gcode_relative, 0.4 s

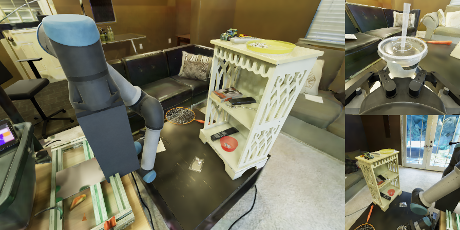R 296 319 86, 69 58 -43, 65 -76 0, 73. Camera -8 -514 907, 40 71 -58, 86 -51 -3

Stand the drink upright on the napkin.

G91 G1 X-0.4 Y-0.5 Z0.0 A0.2 B0.1 C0.1 S84.6
